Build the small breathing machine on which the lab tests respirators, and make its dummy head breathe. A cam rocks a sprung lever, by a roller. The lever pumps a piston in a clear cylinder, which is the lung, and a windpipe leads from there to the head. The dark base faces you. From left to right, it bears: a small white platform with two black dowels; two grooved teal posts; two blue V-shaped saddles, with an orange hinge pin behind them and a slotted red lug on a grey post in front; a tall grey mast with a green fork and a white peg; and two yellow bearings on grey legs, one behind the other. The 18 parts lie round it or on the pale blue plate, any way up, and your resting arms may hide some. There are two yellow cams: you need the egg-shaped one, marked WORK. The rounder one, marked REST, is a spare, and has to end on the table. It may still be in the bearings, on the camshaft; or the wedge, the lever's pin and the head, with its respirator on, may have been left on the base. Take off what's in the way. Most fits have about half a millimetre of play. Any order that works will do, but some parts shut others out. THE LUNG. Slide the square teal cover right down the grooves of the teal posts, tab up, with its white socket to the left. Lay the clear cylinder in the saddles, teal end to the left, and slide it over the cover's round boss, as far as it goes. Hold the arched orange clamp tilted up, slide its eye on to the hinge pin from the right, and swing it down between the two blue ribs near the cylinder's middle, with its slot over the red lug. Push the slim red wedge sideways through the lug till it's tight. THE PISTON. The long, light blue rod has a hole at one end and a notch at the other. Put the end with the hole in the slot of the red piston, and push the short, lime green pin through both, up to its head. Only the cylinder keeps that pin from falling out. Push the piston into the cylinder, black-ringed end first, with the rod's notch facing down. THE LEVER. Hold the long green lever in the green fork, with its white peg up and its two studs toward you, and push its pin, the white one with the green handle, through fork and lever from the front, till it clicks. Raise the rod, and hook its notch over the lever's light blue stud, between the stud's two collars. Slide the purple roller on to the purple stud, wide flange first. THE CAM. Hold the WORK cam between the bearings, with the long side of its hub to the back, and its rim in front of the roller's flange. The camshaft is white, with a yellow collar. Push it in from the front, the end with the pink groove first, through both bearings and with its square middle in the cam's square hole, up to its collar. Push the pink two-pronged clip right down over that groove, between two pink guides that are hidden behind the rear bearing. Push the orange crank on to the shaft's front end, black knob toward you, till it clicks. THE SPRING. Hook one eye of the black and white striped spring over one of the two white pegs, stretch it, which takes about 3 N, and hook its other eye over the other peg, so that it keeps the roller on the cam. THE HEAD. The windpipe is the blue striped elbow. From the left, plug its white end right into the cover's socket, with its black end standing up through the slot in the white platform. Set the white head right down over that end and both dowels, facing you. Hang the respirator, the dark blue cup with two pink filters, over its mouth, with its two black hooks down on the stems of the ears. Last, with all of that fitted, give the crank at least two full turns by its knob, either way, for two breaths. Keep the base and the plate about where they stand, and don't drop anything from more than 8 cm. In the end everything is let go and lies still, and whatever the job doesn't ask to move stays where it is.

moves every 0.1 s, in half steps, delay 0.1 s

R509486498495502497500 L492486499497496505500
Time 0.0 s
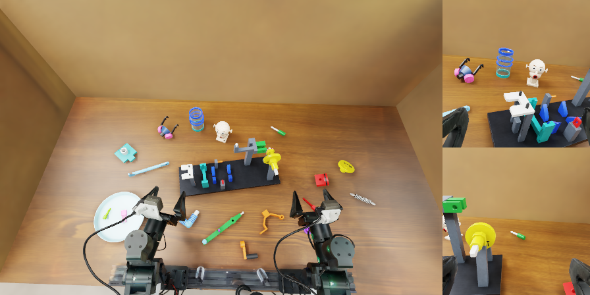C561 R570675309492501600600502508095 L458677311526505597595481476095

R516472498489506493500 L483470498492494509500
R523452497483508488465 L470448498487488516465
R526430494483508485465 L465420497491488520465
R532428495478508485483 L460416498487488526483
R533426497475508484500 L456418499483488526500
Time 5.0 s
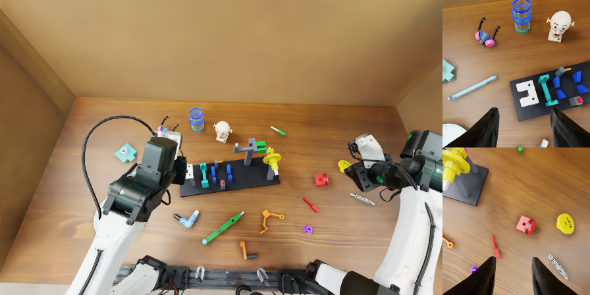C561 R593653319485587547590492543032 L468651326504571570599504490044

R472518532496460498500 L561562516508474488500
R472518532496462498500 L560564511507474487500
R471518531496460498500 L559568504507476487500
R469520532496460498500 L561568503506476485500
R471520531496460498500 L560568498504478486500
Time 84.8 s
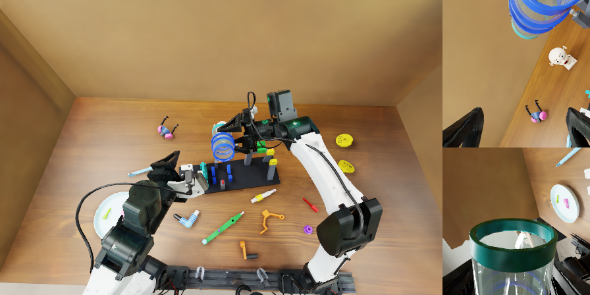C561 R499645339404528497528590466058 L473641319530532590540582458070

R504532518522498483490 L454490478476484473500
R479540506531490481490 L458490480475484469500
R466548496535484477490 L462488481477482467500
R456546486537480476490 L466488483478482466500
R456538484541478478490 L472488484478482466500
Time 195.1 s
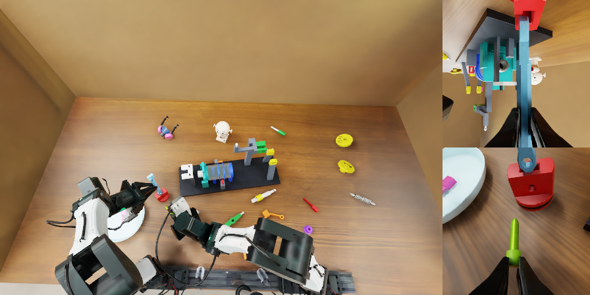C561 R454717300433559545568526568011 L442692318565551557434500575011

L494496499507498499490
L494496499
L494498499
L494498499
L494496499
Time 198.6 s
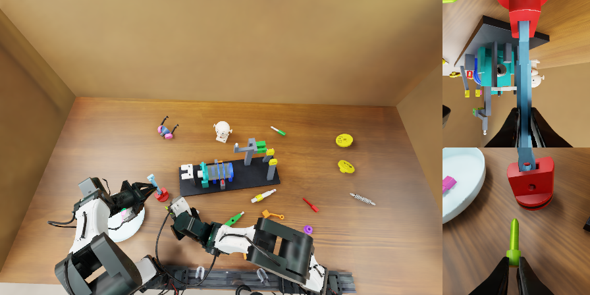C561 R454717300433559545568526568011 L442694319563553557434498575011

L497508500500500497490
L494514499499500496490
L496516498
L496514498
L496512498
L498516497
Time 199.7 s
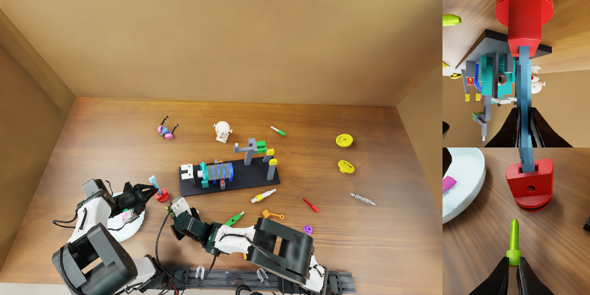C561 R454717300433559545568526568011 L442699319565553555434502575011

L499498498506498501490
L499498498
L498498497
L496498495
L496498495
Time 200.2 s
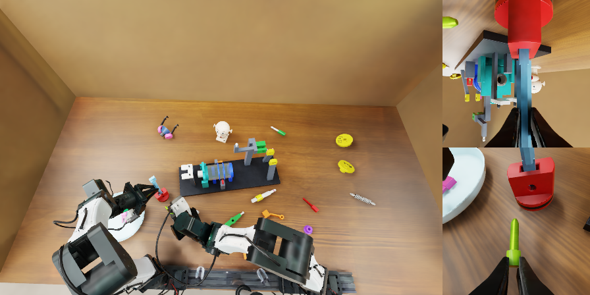C561 R454717300433559545568526568011 L442700319564552556434500575011

L499498496
L498498497
L498498497
hold
hold
hold
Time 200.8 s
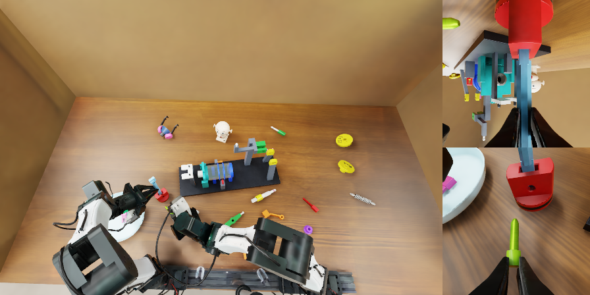C561 R454717300433559545568526568011 L442700319564552557434500575011

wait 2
R501500514500506500490
R501500524500510500490
R500500533500512500490
R499498531500512500490
R495500529503508500490
R493500526503506500490
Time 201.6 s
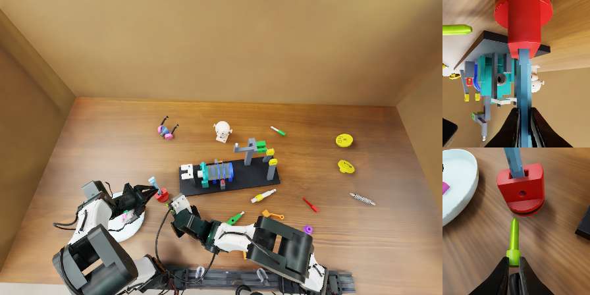C561 R454717303434559547570526566011 L441700319564552557434499575011

R491502527
R491500525
R489498522
R485498520502500499490
R487498516
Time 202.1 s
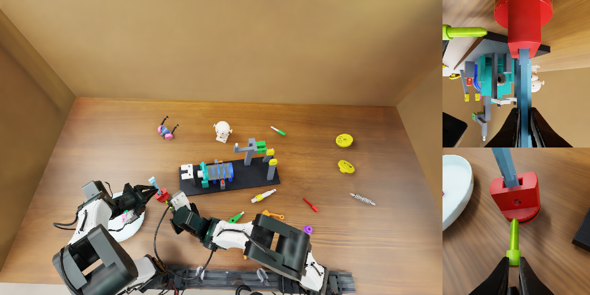C561 R453717305435558548571526565011 L441700319564552557434499575011

R493500513
R493502508
R495502507
R495502507
R495502507
R497502505
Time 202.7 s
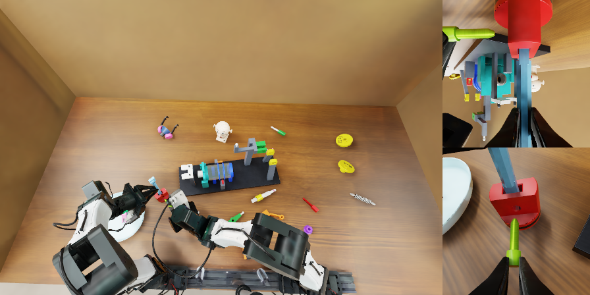C561 R452716307435558549571526565011 L441700319564552557434499575011

R498502504
hold
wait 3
L504498502
L505496503
L507498502
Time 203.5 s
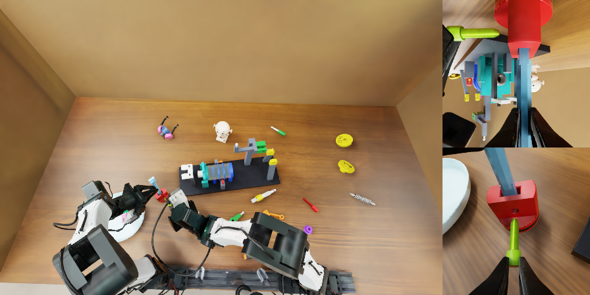C561 R452717307435558549572525565011 L441699319564552557434498575011

L506500501
L504502499
L506502498
L506502498
L506502498
L504502499
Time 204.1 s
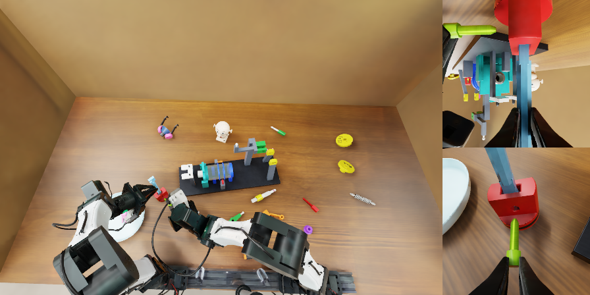C561 R452717307435558549572525565011 L441699319563551558433498574011

L504504499
L504502499
L504502499
hold
hold
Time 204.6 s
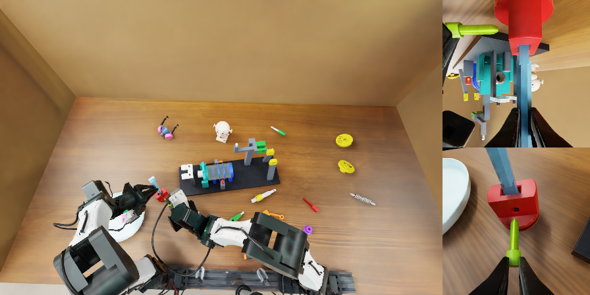C561 R452717307435558549572525565011 L442699319564551558433499574011

hold
hold
L500504500
L500506500
L500504500
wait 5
R498500501
R495502504
R495502507
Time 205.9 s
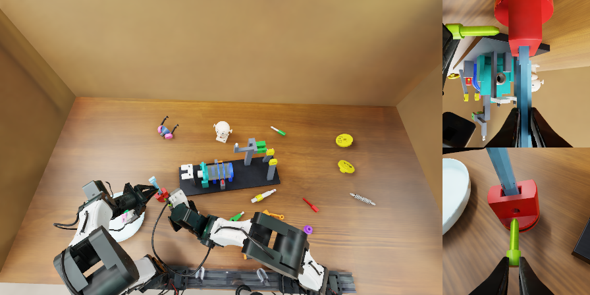C561 R452717307435558549572525565011 L442699319564551558433499575011

R495502507502498499490
R495500507
R495500507
R494500505
R494500505
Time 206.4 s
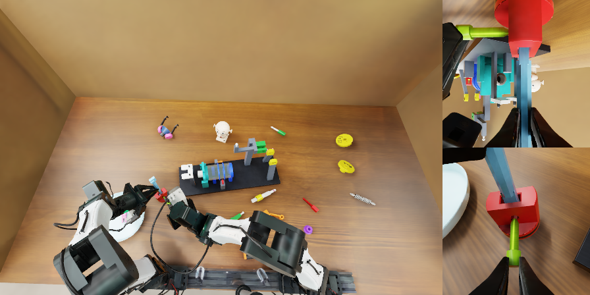C561 R450717309435558549571525565011 L442700319564552557433499575011

R494500505
R495500504
R495500504
R495498504498500501490
R497498502
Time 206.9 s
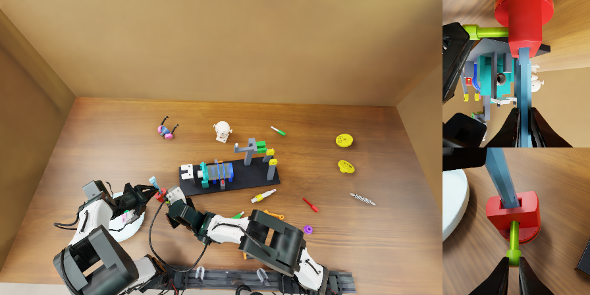C561 R449717310435558549571525566011 L442700319564552557433499575011

hold
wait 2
R497500502
R495500507
R493500508
R495500507
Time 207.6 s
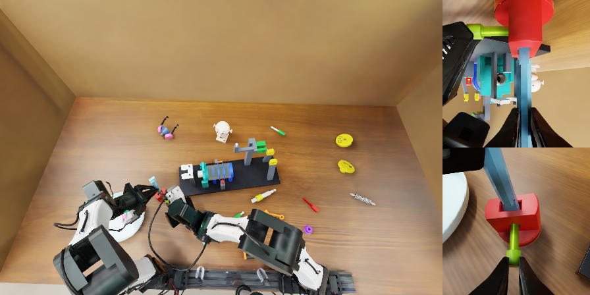C561 R449717311435558548571525566011 L442700319564552557433499575011

R497500505
R497500505
R495498504
R495496504
R497498502
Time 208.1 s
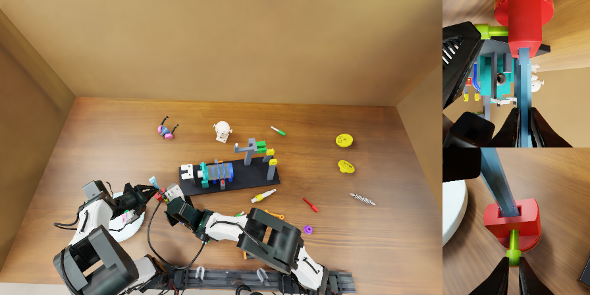C561 R448717312435558548571525565011 L442700319564552557433499575011

R498498501
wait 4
R497498502
R497500505502498499490
R492500509
R493500511
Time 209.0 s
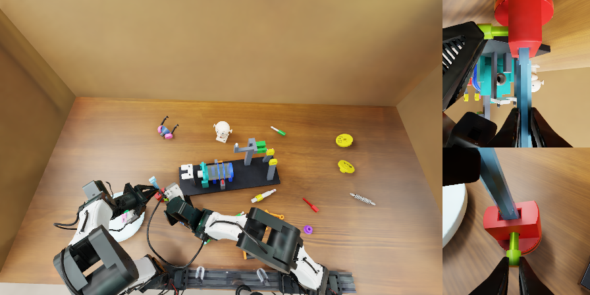C561 R447717312435558548571526565011 L442700319564551557433499575011

R490500510
R492498509
R490498510
R492498509
R493492511501500502490
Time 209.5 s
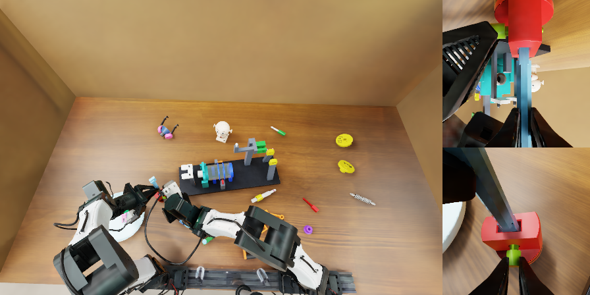C561 R445717315435559548571525566011 L442700319564551557433499575011

R496486511502502503490
R496484511
R496482511504502505490
R496484511504502505490
R496484508
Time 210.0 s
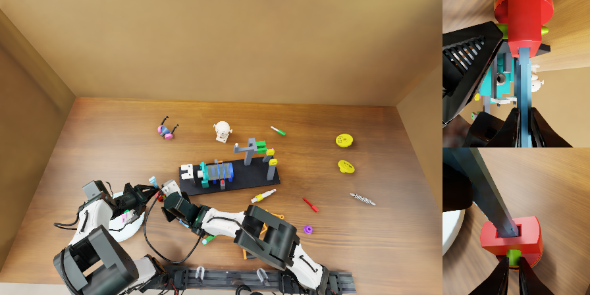C561 R445717315434559548571526566011 L442700319564551557433499575011

R495488504
R494492499501500502490
R496494495
R495498491500498500490
R495498491
R497498492
R497498492
R498498494
R498498494
R498498494
R498498494
R498498494
R498498494
R498498494
R499498496
R498498497
R498498497
R498498497
R498498497500500500521
R498498497500500500521
R499498498500500500516
hold
R502498506
R501496504
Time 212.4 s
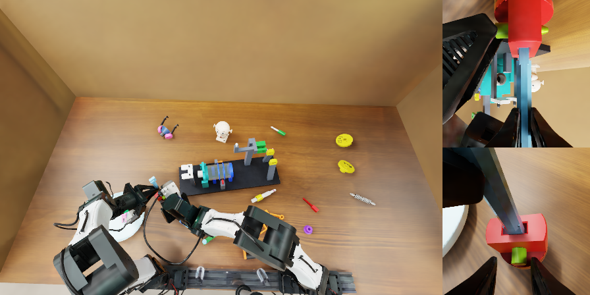C561 R444717314434559547570526566030 L442700319564551557433499575011

R515478493501502502500
R529460482504502502500
R539456472
R539456466
R533454484501500504500
R531450501497500505500
R523430507497498510500
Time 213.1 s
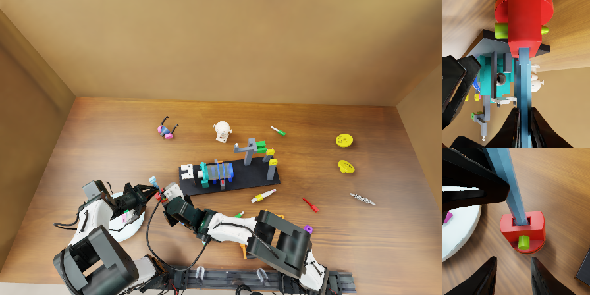C561 R449709310433557548569526567030 L442700319564551557433499575011

R518416506500496513500
R513408507500494513500
R511434504500496510500
R511428504500494510500
R514416504502494512500
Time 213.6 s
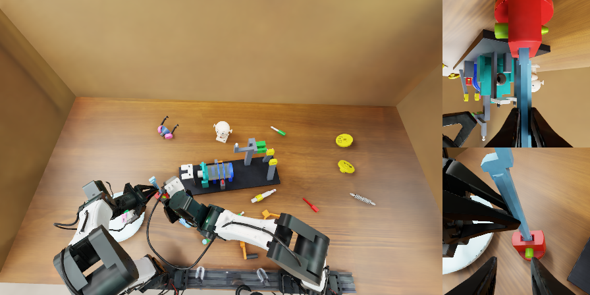C561 R450695309429554546567530569030 L442700319564551557433499575011

R516392508504494515500
R512398511505494516500
R519402508506494513500
R532414505503494508500
R539412505502494506500
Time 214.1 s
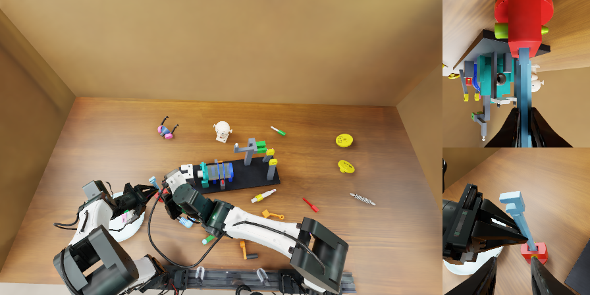C561 R454681309426551544564532570030 L442700319564551557433499575011

R543400506506494508500
R549398507508494507500
R551406506507494505500
R566406509508496501500 L495470507502502503490
R580404511509498498500 L492440512507502505490
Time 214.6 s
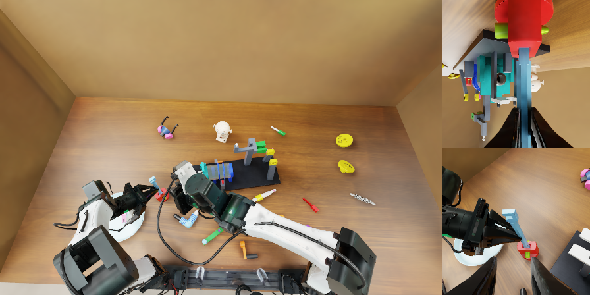C561 R464666310426552543563531571030 L442699319564552557433500575011

R586410511509500495500 L491428515509504511490
R581416512510500497500 L497428510511506514490
R573434511509500495500 L504440505510508515490
R574450513508500491500 L504458499506510521490
R578456512507502489500 L502470496504512528490
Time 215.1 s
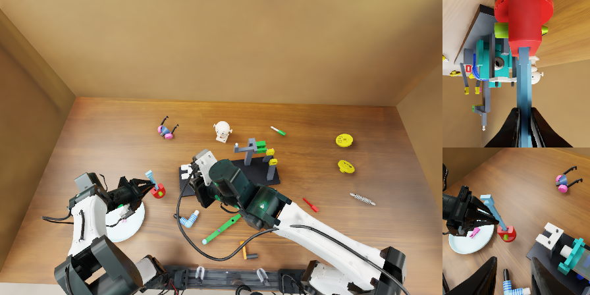C561 R481654311431557545567525570030 L441688320563555555435497576011

R577456510508502491500 L498476494502512532490
R580458511510504490500 L498476491502514534490
R584462513508508488500 L498476488503514536490
R585468514509510485500 L499476486504514537490
R588472514508510484500 L499474483506516536490
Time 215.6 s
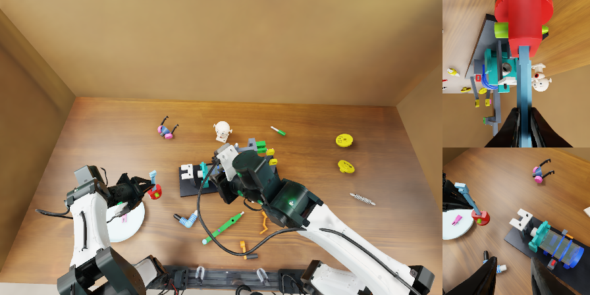C561 R498649313440564549572517567030 L442685317556567548443489582011

R591476515506510482500 L501472479505518535490
R589478516506512482500 L499474480505518535490
R590480513506512482500 L501472479505520535490
R593482511504514482500 L503472475506522536490
R591484509504514482500 L503472475506522533490
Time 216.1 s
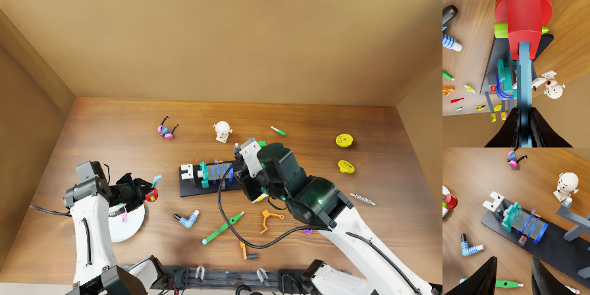C561 R516647313453572551579508561030 L444681313549577541456482588011

R591486509504516482500 L502472473507522535490
R592490506502516480500 L502474470506524533490
R592492506501516482500 L502474470508524532490
R592492506501518482500 L502476470508524532490
R594494502501518482500 L501476469509526531490
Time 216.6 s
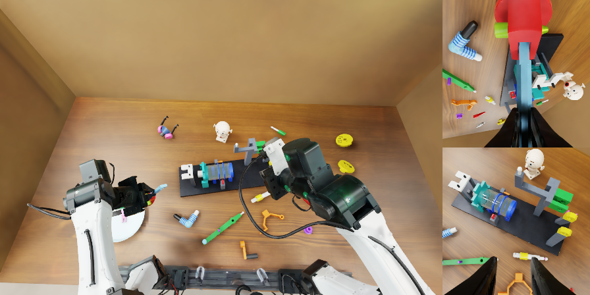C561 R534646314469579553586500551030 L446677306541584535472475593011

R590494500499518483500 L501476469509526531490
R592494501498520484500 L501476469509526531490
R594496499498522484500 L500478467509528531490
R590500498496520485500 L498480468508526529490
R590500495496522488500 L496482470509528531490
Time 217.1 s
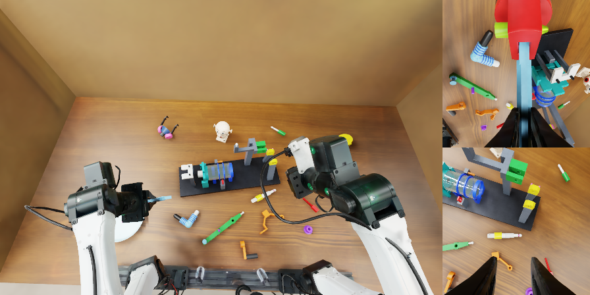C561 R552647313485584552592493538030 L448674299533589531491471595011

R593500492495524491500 L498482468509530531490
R582500491498522494500 L496484470508528529490
R578508486496520495500 L493484472510526528490
R576520483493520498500 L491486476510526528490
R581534479489522499500 L491486476510528528490
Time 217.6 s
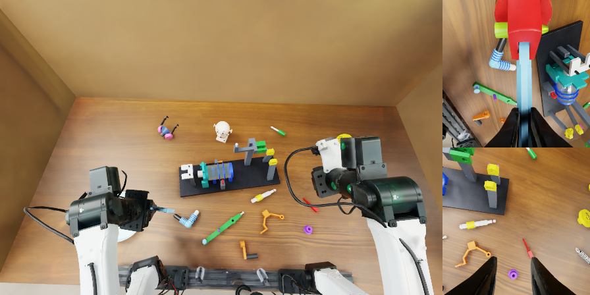C561 R570647311499586551597489520030 L449672293526593528511469594011

R550536483488514502500 L492490483507520522490
R549530481494512505500 L491496482506522521490
R552522482501514507500 L489500480506522521490
R556518481503516508500 L493502478505524522490
R541514488505510506500 L494504479503520520490
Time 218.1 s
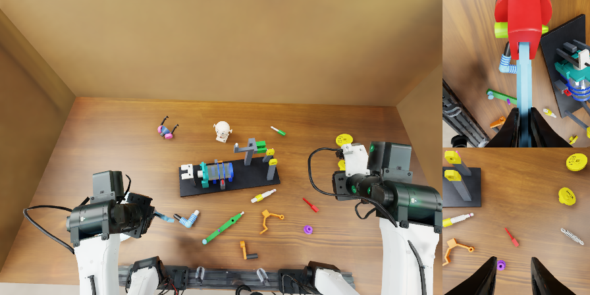C561 R583649308506587549599490506030 L449671290521594528525467591011

R531516488505506506500 L494508482501518517490
R524516489505504506500 L490510485500516516490
R518516488505502506500 L490512485500516516490
R514514492505500506500 L492514483500514513490
R511516491505500506500 L492514483499512511490
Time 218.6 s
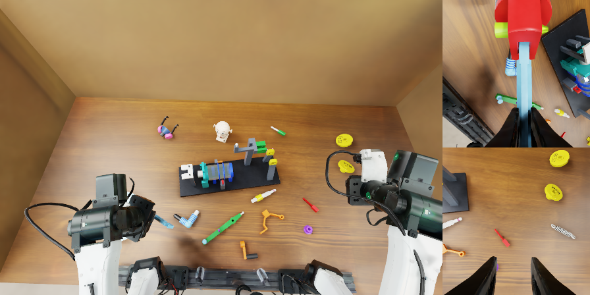C561 R590649306509584553600491498030 L449670289517594528536468587011

R511516491505500506500 L493516485499512511490
R509516493505500506500 L493516485497512512490
R511514494505500506500 L493516485497512512490
R506516495502498506500 L493516488497508510490
R502516499501496504500 L493516488496506508490
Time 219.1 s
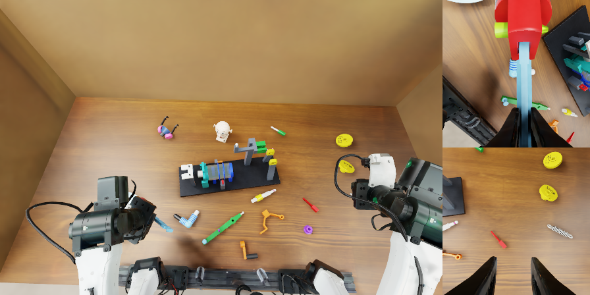C561 R594649304509582556600492495030 L449671288515595528542468585011

R497516500499496506500 L494514489496504508490
R497516500 L494512489498504507490
R498516501 L493512491498504507490
R498516501 L494510492
R498512501 L495506497
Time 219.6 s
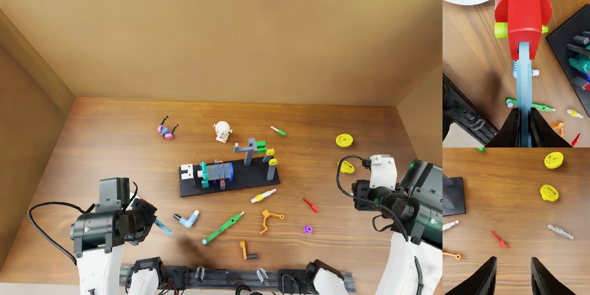C561 R594650304507582556600494496030 L449672287513595527545470584011

R498508501 L496502498
R498504501
hold
hold
R511498488507502499500 L500500503505510506490
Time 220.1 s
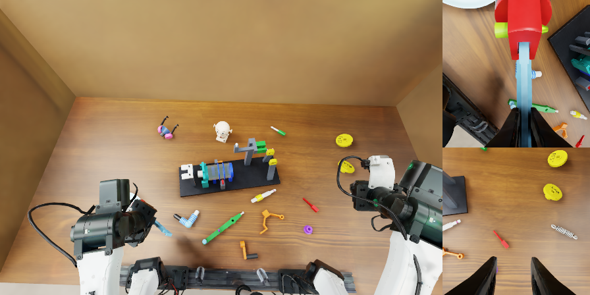C561 R593651304506583556600495497030 L448672286512595527546470583011

R523496477514504499500 L497500505508520514490
R506496501517496505500 L496502511513530520490
R480498533516488510500 L494502515514536524490
R459492551522482515500 L493504521516538526490
R447486549529482518500 L494506528517540528490
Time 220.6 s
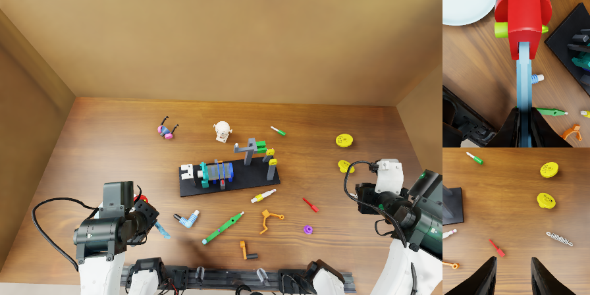C561 R596650305506576565600496495030 L448673288508594532560470574011

R436484548533482522500 L497508538518538526490
R428480544536480525500 L498508542520538525490
R424482540532478528500 L499512554518538526490
R423486535529476530500 L503516562517538525490
R421488529528474532500 L509518569520536525490
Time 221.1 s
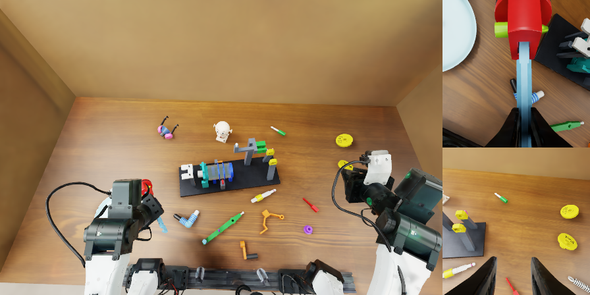C561 R586646316489554583599504510030 L448675299502589546582472550011

R420488525526472530500 L512518573521534524490
R417488520526470530500 L518514575525534521490
R416490516524468530500 L521512578526532520490
R438498506511478524500 L516510549515522516490
R438500503509476524500 L522510547516522513490
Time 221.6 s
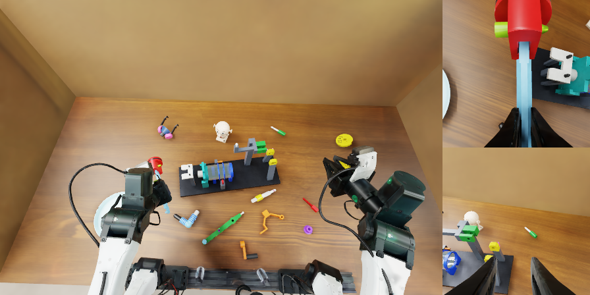C561 R573643322468532589595512529030 L451678315502580560593477528011

R434494504515474522500 L527506560524522511490
R444496501509478518500 L524502550520518509490
R441500496508476519500 L532508544519520508490
R435496498513472520500 L542504556527524504490
R445502495506476518500 L535502544520520502490
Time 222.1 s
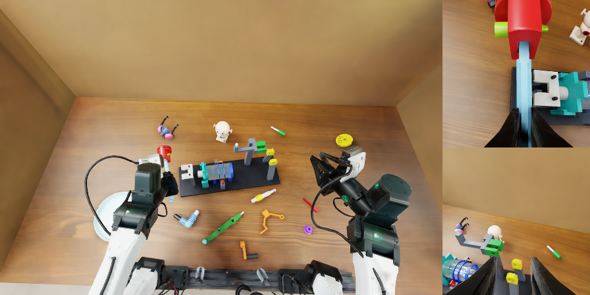C561 R564641323455518587589513543030 L455678326506569572596478514011

R441510490502472519500 L541506536518522504490
R434506491508468519500 L552498546526526500490
R422512488508462519500 L565492550533530500490
R419524485502460522500 L569498539530532499490
R419526478501458520500 L575496527529534498490
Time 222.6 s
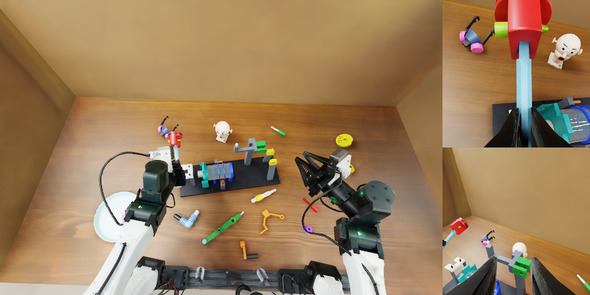C561 R550639321435499576575511565030 L464677338515550586598479495011

R421528471499458521500 L576490522530534496490
R422532463498456520500 L580484511531536494490
R423534454495456519500 L581482502531538494490
R428540448490456516500 L581480492528538493490
R434544443488456514500 L580480485527538492490
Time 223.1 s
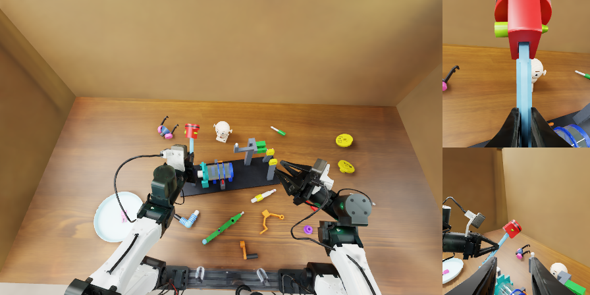C561 R535643313416485553552508585030 L476672342532526591594480472011

R453534460486468511500 L562486484518532494490
R463526463486470508500 L562484479516532495490
R468514459491472507500 L569476471522536493490
R455506475491478505500 L579466461529542492490
R445504498487486503500 L580472452528544493490
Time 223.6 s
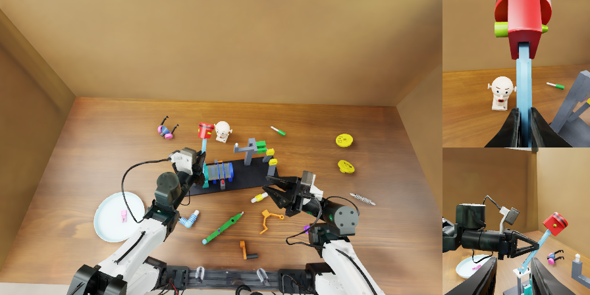C561 R527647304408482534533509594030 L487666339549507587586482453011

R460498511490494503500 L578474443525546493490
R484484518501504504500 L576472438523546494490
R495476519504508505500 L574470429523548494490
R495476517504506505500 L571470426526548494490
R496476514504506505500 L567472421525548496490
